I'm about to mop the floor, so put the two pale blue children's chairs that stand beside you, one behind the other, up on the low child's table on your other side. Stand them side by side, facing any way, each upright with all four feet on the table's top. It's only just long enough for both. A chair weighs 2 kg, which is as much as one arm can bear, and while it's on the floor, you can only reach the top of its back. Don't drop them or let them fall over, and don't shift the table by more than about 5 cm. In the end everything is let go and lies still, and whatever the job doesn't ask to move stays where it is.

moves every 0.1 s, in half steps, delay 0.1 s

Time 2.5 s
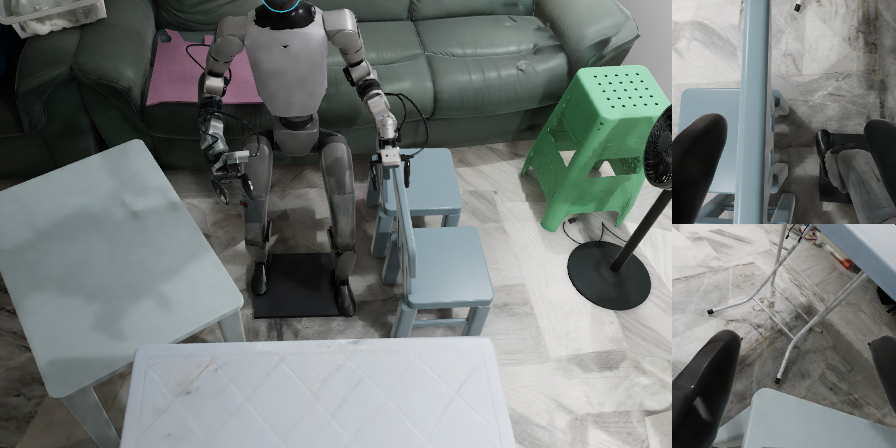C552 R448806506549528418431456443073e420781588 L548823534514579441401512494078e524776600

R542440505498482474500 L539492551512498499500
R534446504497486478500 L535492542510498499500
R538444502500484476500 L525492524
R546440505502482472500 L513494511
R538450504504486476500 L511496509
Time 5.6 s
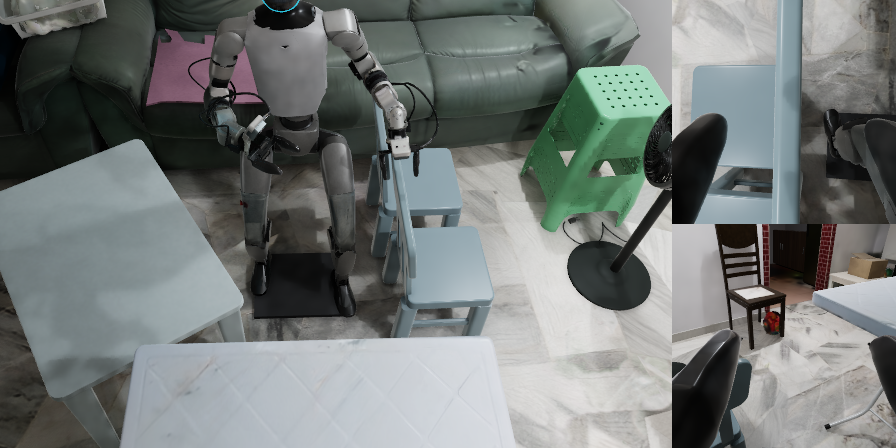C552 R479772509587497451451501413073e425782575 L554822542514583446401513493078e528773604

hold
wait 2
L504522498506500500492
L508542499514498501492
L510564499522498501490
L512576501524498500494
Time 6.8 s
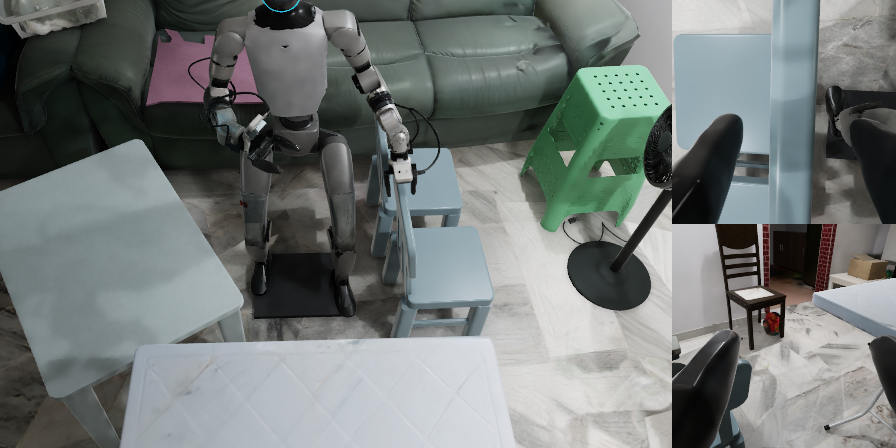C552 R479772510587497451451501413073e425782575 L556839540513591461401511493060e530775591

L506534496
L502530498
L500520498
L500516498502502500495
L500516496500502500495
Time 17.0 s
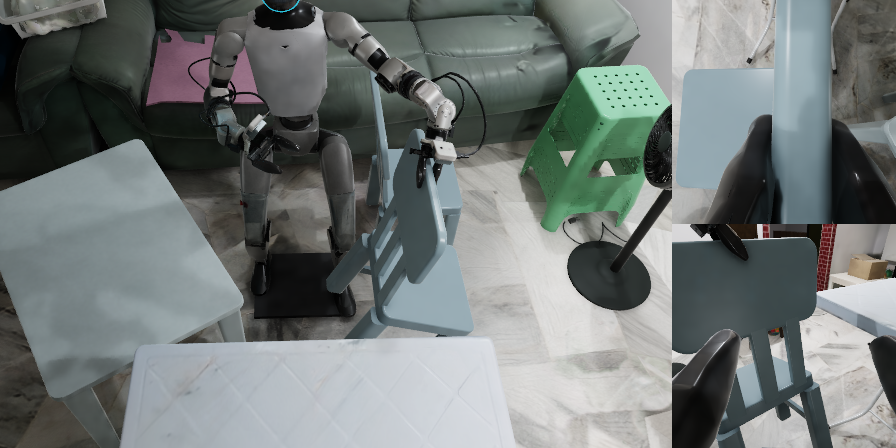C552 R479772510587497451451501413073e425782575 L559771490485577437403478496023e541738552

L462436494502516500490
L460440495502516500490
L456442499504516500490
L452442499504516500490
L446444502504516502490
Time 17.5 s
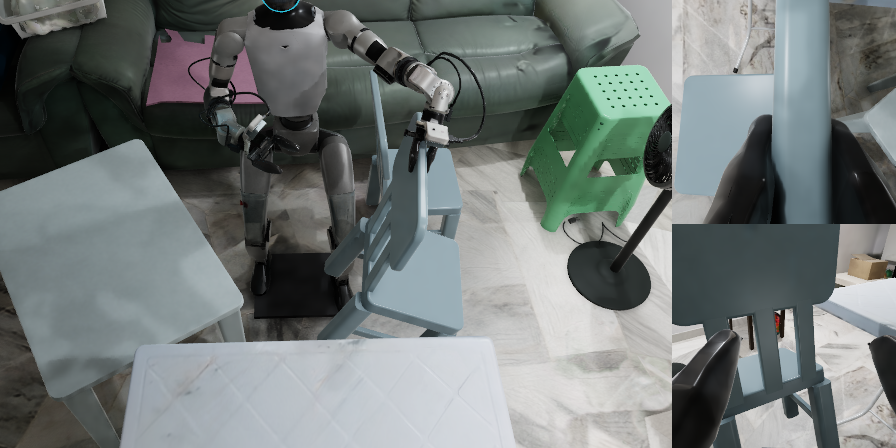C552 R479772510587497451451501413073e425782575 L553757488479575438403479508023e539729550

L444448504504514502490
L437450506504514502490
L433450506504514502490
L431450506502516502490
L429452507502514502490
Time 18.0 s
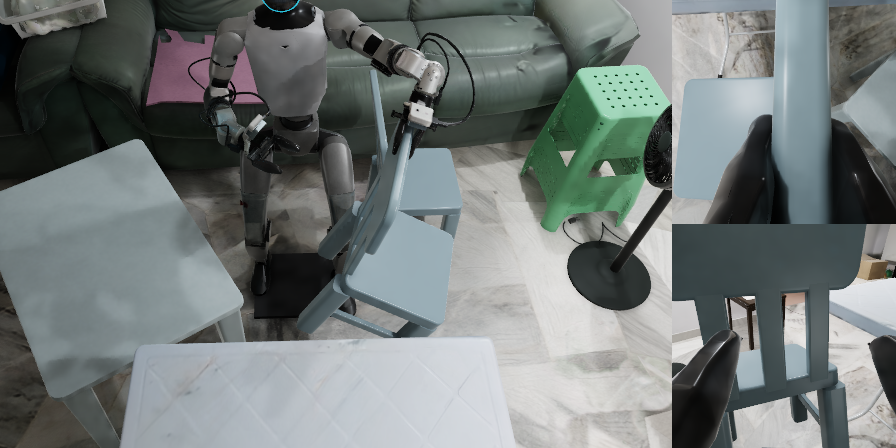C552 R479772510587497451451501413073e425782575 L540742489470575441405479522023e536722549

L429458507504514502490
L429460507504512502490
L433466508506510502490e478462499
L435470508506508502490e478464501
L439476508506508502490
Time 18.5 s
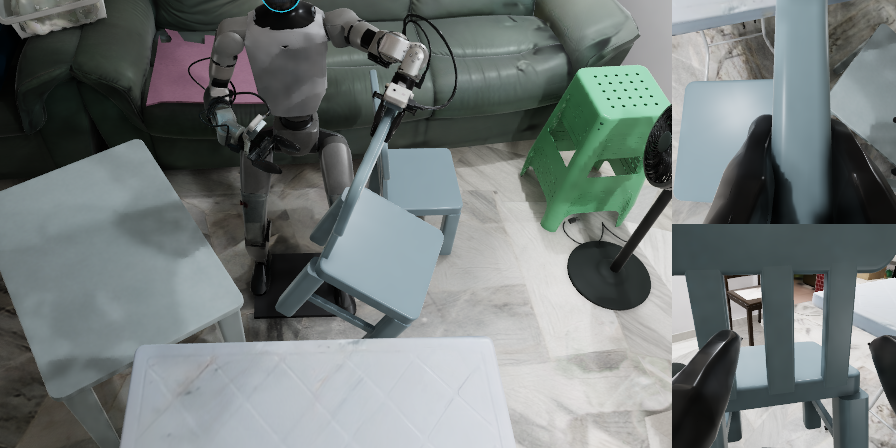C552 R479772510587497451451501413073e425782575 L528731490464574443408481535023e533715548

L443480508506506504490
L447482507506506504490
L450482505506504504490
L456482503506504504490
L462484504506502504490
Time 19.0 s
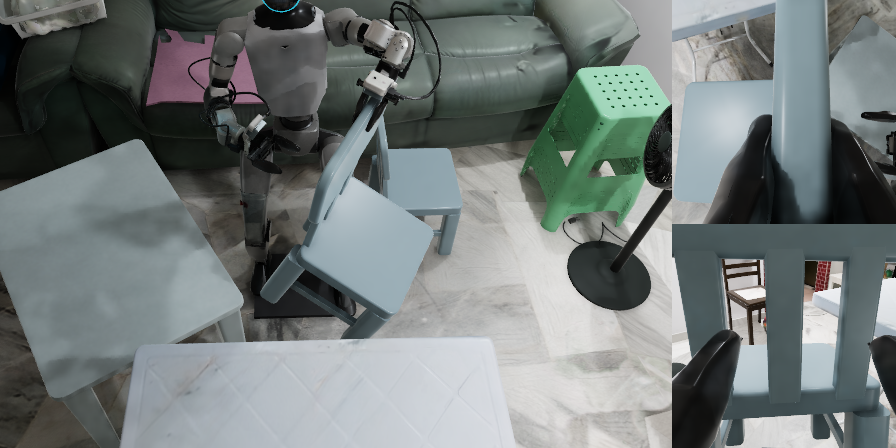C552 R479772510587497451451501413073e425782575 L517725492459574447411481542023e529710549

L470490502506500504490
L472494500e482478505
L478496499504496502490e484478505
L480496501504496504490
L488500499504496504490
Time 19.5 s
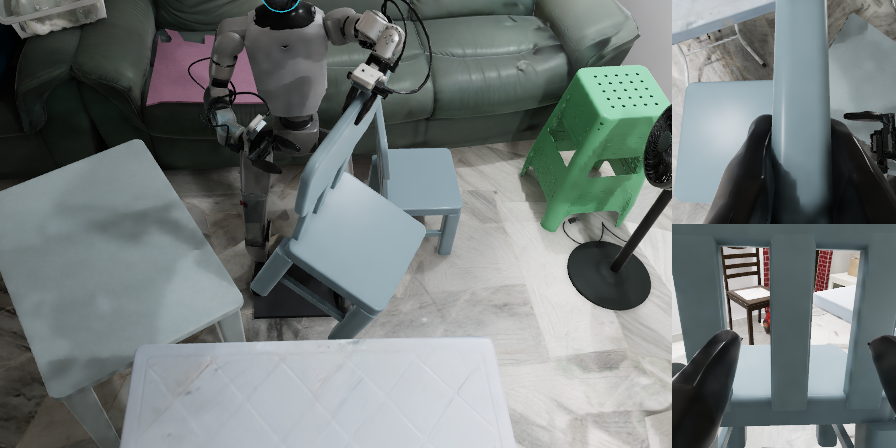C552 R479772510587497451451501413073e425782575 L512722493457574449413481546023e526706549

L492502499506494504490
L496500498504494504490
L496500498504494502490
L494500498504494502490
L496500498504494502490
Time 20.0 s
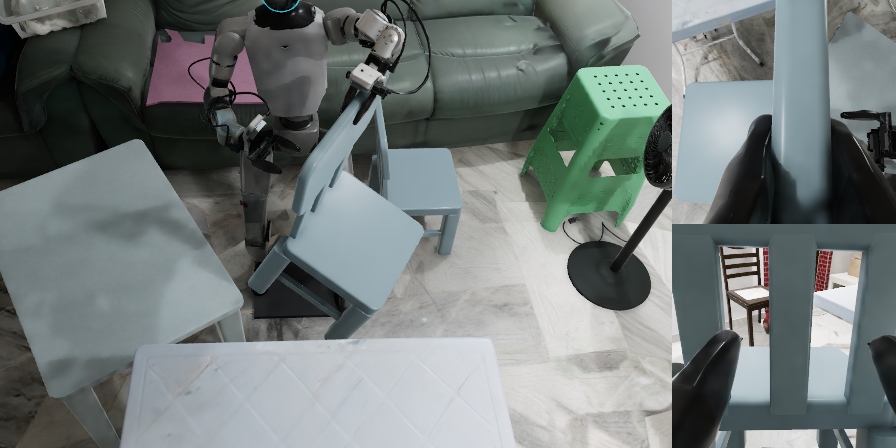C552 R479772510587497451451501413073e425782575 L511722493456574449413481546023e526705549

L496502500504494504490
hold
hold
hold
hold
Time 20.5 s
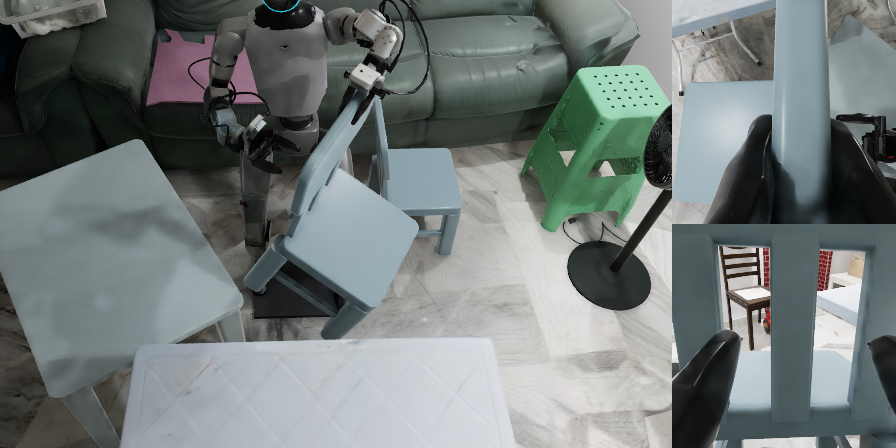C552 R479772510587497451451501413073e425782575 L511722493456574449413478543023e525705549

hold
hold
hold
hold
hold
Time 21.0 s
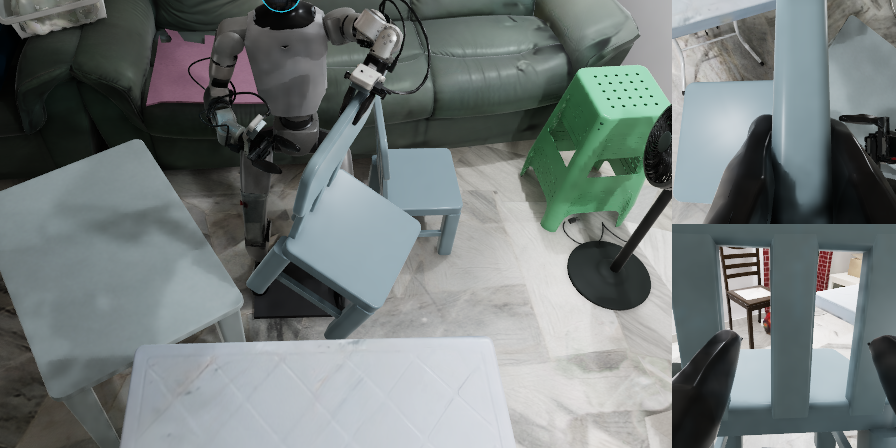C552 R479772510587497451451501413073e426782574 L511722493457574449412479543023e525705549

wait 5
R519496487498498500500
R540490475498496498500
R559488462498494498500
R567492458498494498500
R546500471
R548500473500496500500
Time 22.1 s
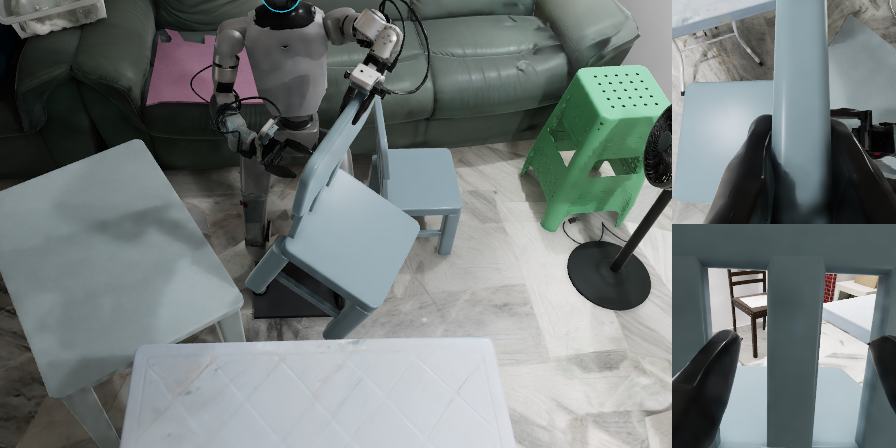C552 R489769504589494454454501411073e431781566 L511722493457574449412479543023e525705549

R556496468498496500500
R550494473
R550500473
R552496473
R552494475
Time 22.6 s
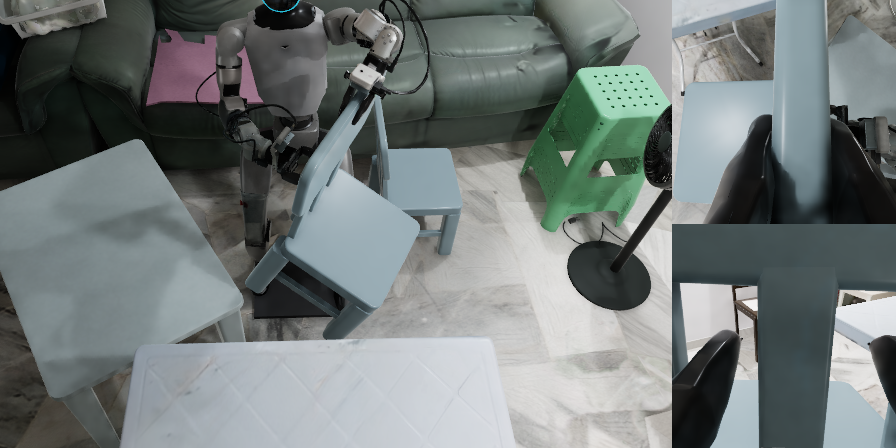C552 R499769498589493456456501410073e438778560 L511722493457574449412479543023e525705549

R543498481
R537498482
R535494484
R531496488
R520496493
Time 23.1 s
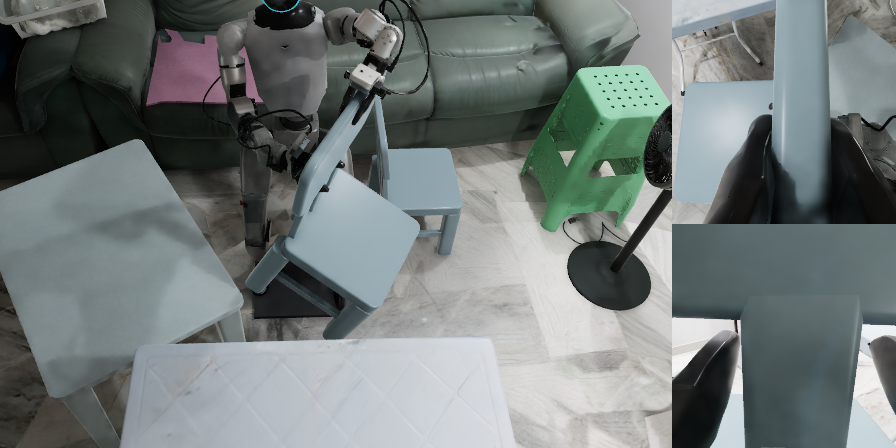C552 R507768493589494455455501411073e444775554 L511722493457574449412479543023e525705549

R518494495
R518492495
R522490493
R522490493
R520490493
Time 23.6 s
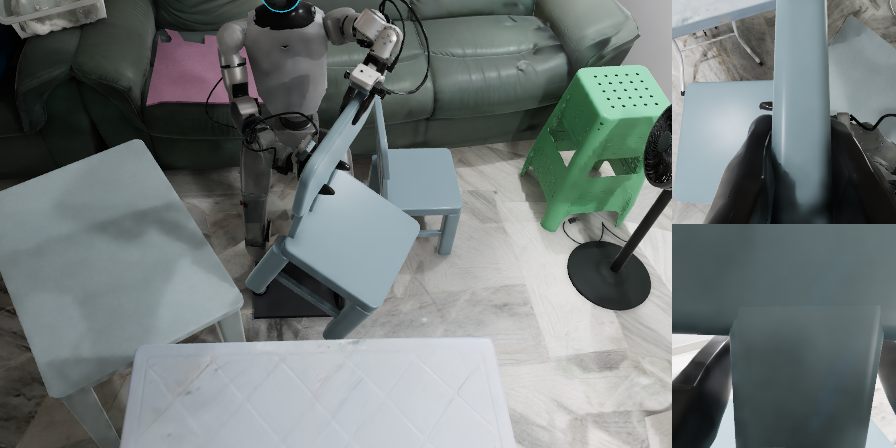C552 R511769492589494455455501411073e447773553 L511722493457574449412479543023e525705549

R516490495
R510492499498500500460
R508490501496500500460
R508488501496498500460
R500490494496502500460
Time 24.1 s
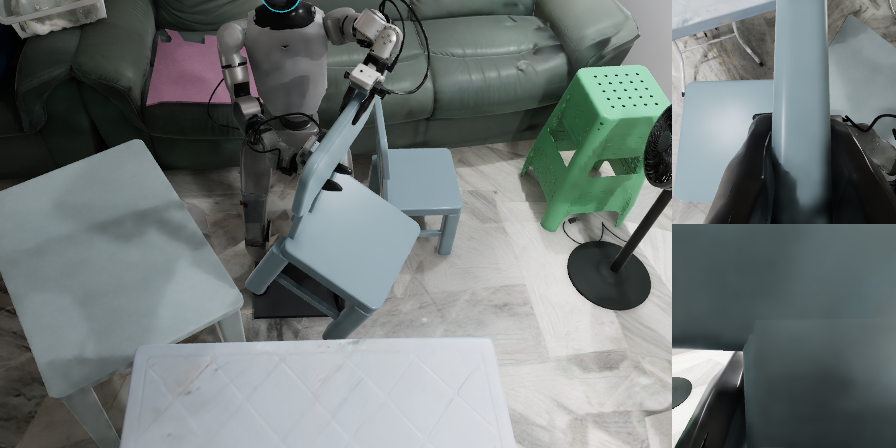C552 R513769492590494456456501410046e448772552 L511722493457574449413479544023e525705549

R502490496498502500460
R502490496498502500460
R500490496
R500490496
R500492496
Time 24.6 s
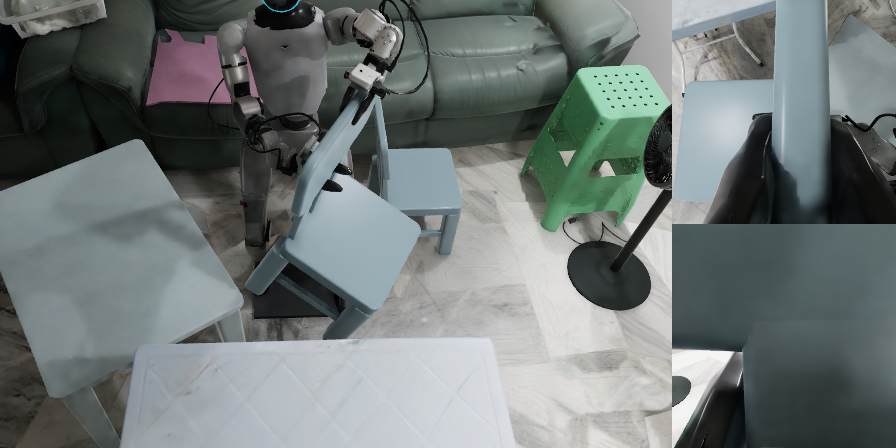C552 R513769492590495456456501410046e448772552 L511722492457574449413479544023e525705549

R500492498
R500492498
R500492498
R500494498
R500494498
R500494500
R500496500
R500496500
R500496500
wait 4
R500486500
R500476500
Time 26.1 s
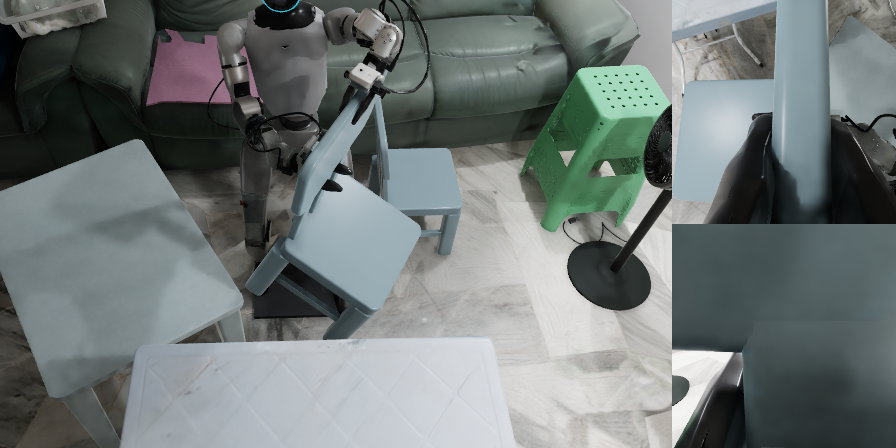C552 R513769491590495456456500410046e448772552 L511722493457574449413479544023e525705549

R500468500
R500462500
R502458500496498496490 L502506498
R502452500494498494490 L502506498
R504448498493498491490 L502508498
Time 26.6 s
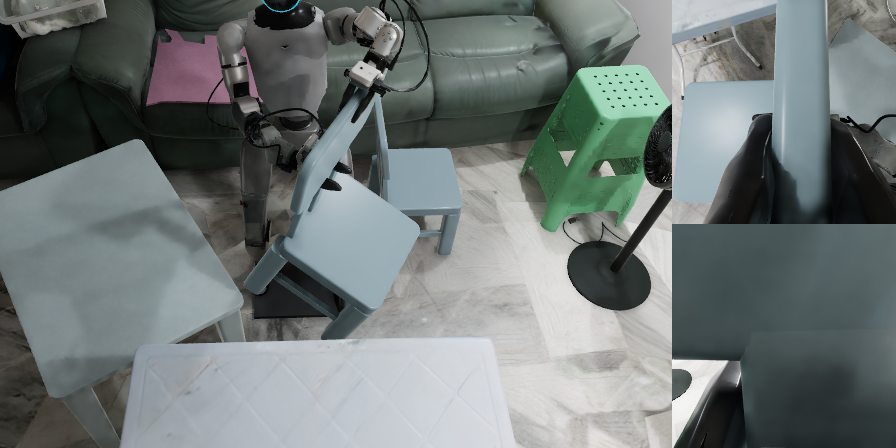C552 R513768491589500455455502411046e448772551 L511721493456573448413479544023e525705549

R504444500491498489490 L500508498
R504444500491498489490 L500510498e500492506
R504442500491498489490 L500510498e500492506
R504446500489498489490 L500514498504500498504
R504448500489498487490 L502514498
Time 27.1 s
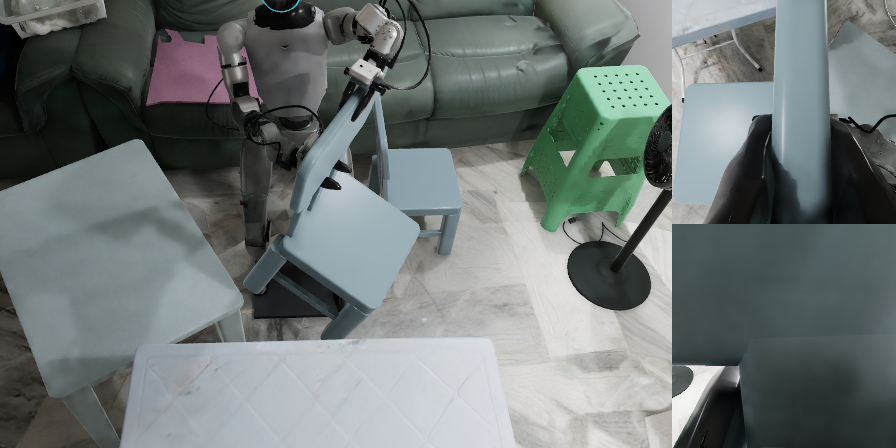C552 R512767491589503455455503411047e448771551 L510720493456573448413479545023e525703550

R504444500487496487490 L504510500
R504442500485496487490 L504510500
R504444500487496487490 L504510500
R504446500485498485490 L504508498502498498507
R504448500485498485490 L504508498
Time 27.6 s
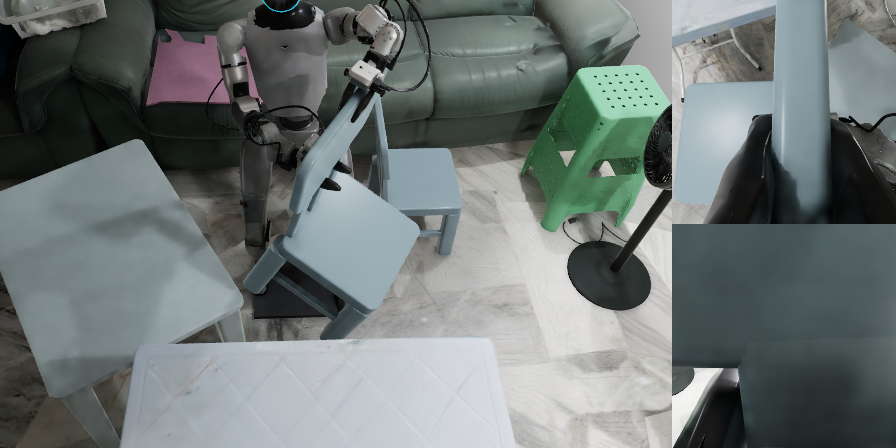C552 R512768491589504455455504411047e448771551 L510720493455573448413479545023e525703550

R504452500485498485490 L504508498502498498509
R506456500485496487490 L504508498
R506462502487496487490 L504506498502498498514
R506466504487496487490 L502504498500498498506
R509462509485494487490 L502500498498500498518
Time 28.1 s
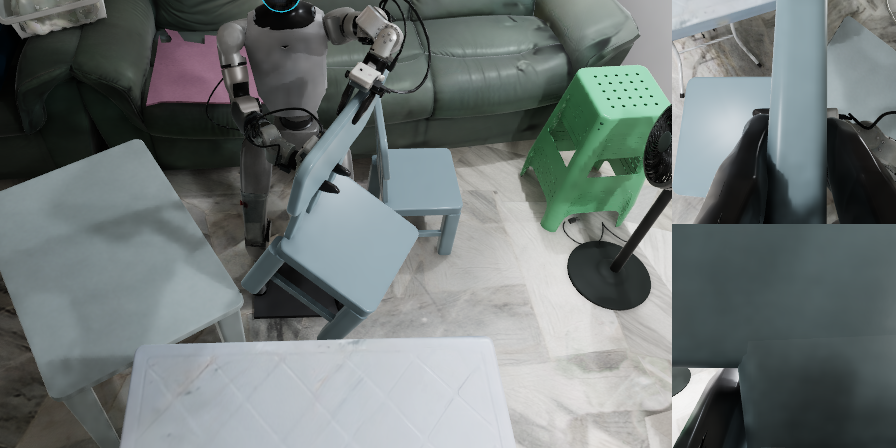C552 R511769490588504452452504412047e448771551 L511722493457574449413479544031e525704550

R515458513483490487490 L498496500498502500514
R515456513485490489490 L498494500498502500531
R515456515485490489490 L498494500498502500523
R515452515485488489490 L502498498498500498513
R517446517483488487490 L504502498
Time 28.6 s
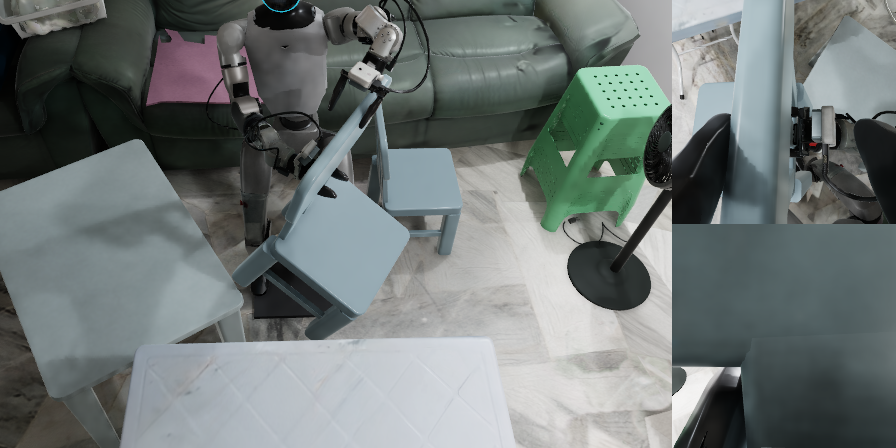C552 R510772489587505450450505414046e448772551 L510721493456574449413479545067e525703550

R519440517481488487490
R519438515479488487490
R517440515481488487490
R513450511483492489490
R508464505489496491490
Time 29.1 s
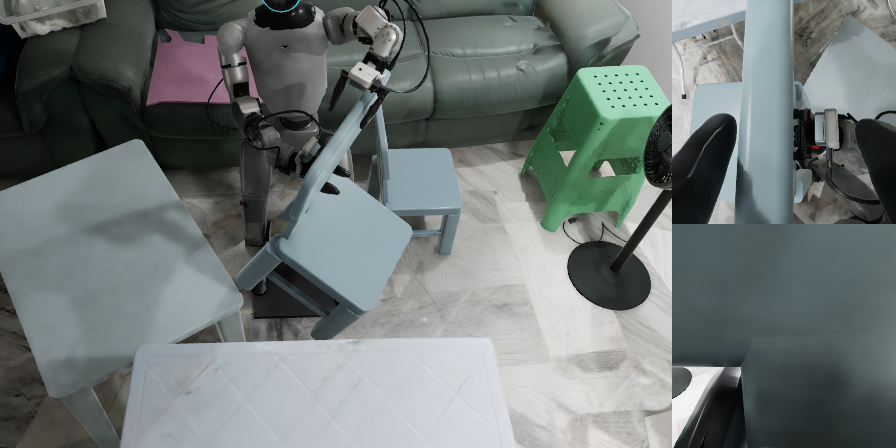C552 R512769491589501454454503411046e448771551 L510721493456574449413479545068e525703550

R502484500
L500504500
L502506500
L500504500
hold
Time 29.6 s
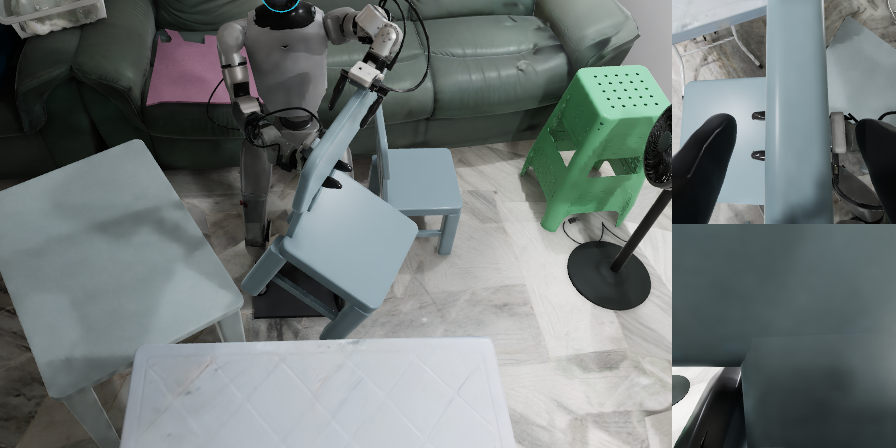C552 R513766491590497456456501410046e448771551 L510721493456574449413480545068e525703550

hold
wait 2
L498496496496500504500
L496490494492498505500
L493482490487498511500
L489474487483498513500
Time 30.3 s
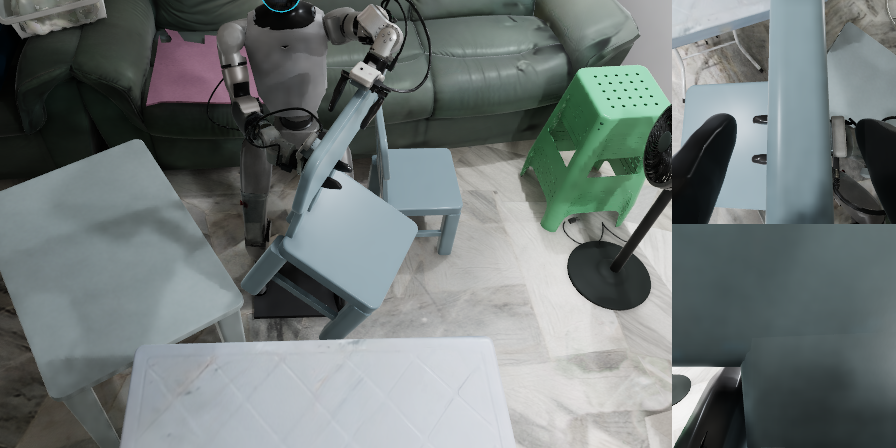C552 R513766491589497455455502410046e448771551 L510720492456572446413479544068e526704550

L487468485479496515500
L487462483477496517500
R502500504 L485450481471496518500
R502500504 L485440477467496518500
R488502497500504502490 L494422472463494514500e505492508
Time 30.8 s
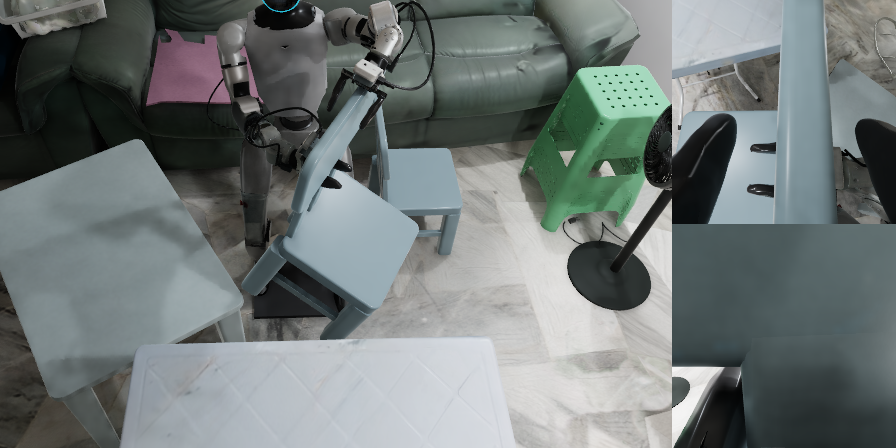C552 R513765491589496455455501411046e448771551 L510716487453559435412477542068e528707550

R475504490502508502490 L504410466459492509500e493476512
R473506490502506502490 L512430471470492506500
R463508484504510500490 L540466473478484505500
R457510481506512500490 L562486474482480503500
R457508481506512500490 L562490476480480503500
